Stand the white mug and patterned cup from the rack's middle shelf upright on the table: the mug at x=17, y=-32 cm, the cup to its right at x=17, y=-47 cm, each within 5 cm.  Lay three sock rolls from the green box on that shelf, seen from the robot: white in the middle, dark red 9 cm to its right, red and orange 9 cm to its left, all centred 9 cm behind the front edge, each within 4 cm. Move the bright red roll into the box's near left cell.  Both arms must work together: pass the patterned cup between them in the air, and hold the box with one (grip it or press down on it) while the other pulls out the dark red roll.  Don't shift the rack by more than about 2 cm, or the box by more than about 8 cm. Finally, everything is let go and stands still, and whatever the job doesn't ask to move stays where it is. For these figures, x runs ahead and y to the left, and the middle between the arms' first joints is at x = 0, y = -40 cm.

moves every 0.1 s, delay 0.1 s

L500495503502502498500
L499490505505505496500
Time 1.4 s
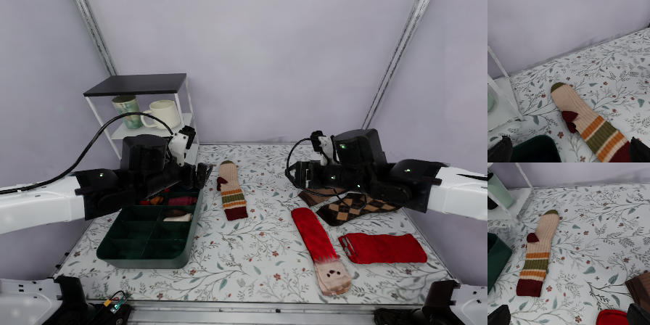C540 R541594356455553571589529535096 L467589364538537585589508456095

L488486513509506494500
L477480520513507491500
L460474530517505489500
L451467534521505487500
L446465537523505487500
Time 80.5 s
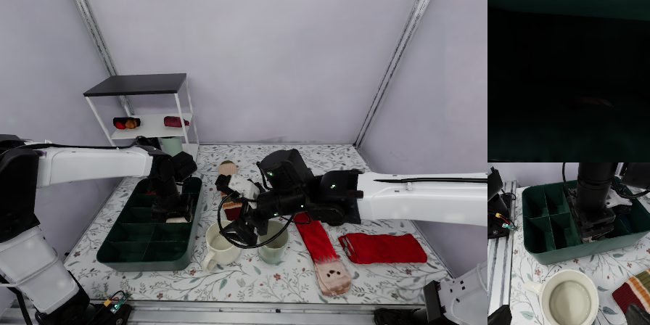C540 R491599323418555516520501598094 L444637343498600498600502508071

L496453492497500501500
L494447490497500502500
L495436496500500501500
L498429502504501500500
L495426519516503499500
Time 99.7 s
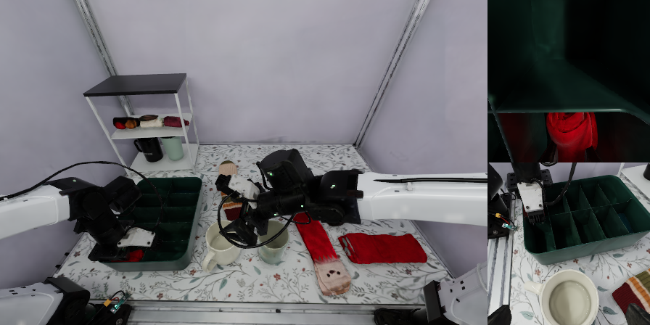C540 R491599323418555516520501598094 L418637314499600497502497400019

hold
hold
hold
L500500500500500500514
L500500500500500500510
L500500500500500500507
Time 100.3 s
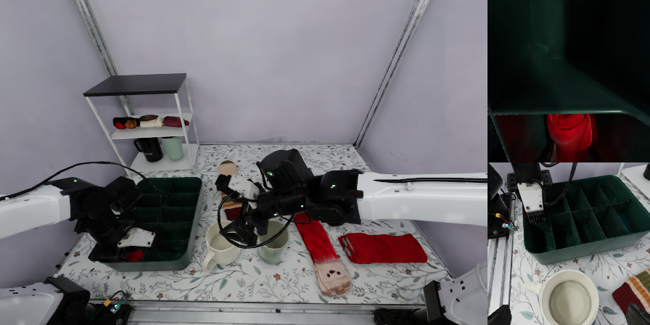C540 R491599323418555516520501598094 L418637314499600497502497400031

hold
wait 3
L499491498
L498481496498500501500
L498472495
L497464495498500501500
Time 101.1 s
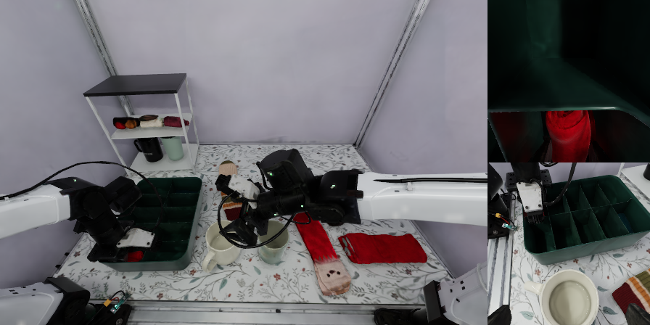C540 R491599323418555516520501598094 L418635314498600495502495400030

L497457494
L497452493497499502500
L502444499498499501529
L507439505499499501529
L510443509499500500540
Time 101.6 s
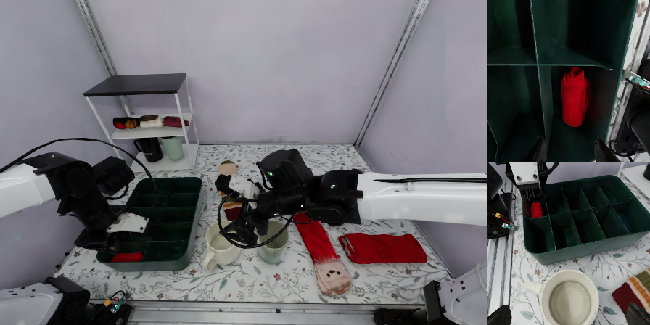C540 R491599323418555516520501598094 L419617317499600498504498400058

L512449510499501500527
L509463504499501501528
L506473500498501501513
L502484495498500501506
L499490495
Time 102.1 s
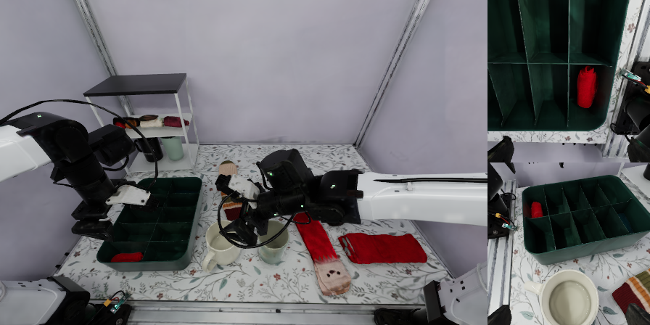C540 R491599323418555516520501598094 L423604321500600499503499400094

L499493496
L500493497
L500493498
L501493499
L501494499
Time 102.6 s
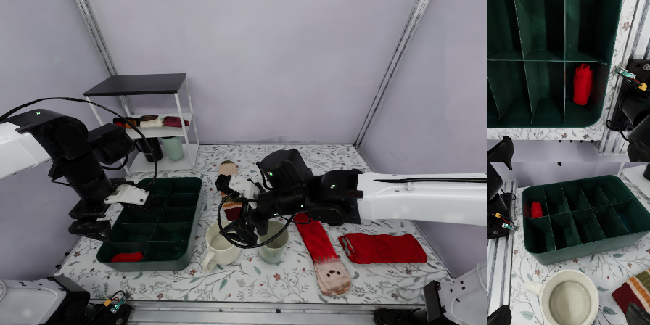C540 R491599323418555516520501598094 L423603320499600497504497400094

L501496499
hold
hold
hold
hold
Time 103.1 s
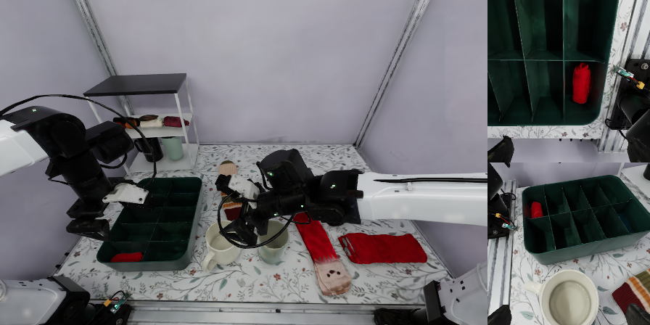C540 R491599323418555516520501598094 L423602320499600497504497400094

hold
hold
hold
hold
hold
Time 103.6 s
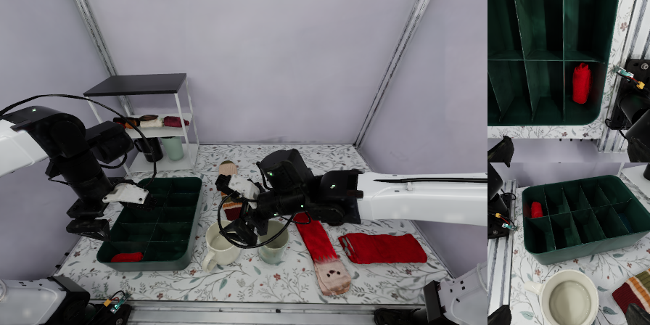C540 R491599323418555516520501598094 L423602320499600497503497400094

hold
hold
hold
hold
hold
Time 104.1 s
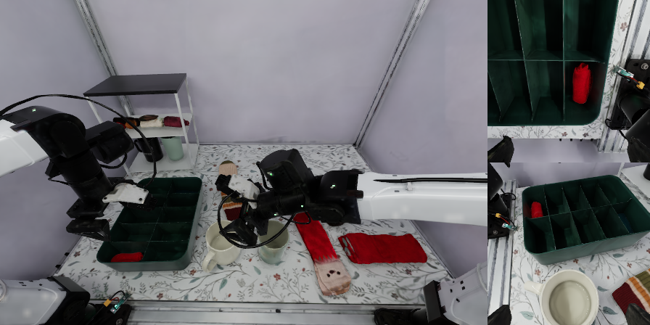C540 R491599323418555516520501598094 L423602320499600497503497400094

done
